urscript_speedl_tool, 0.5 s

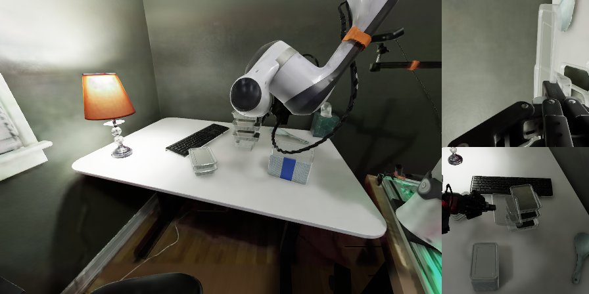R 177 159 668, 37 28 89, -11 96 -26, 2. Camera 414, 0 45 89, 100 0 0

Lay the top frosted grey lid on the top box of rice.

speedl(in_tool([-0.068, -0.056, 0.057, -0.14, -0.04, -0.01]), a=5)
rq_move(255)
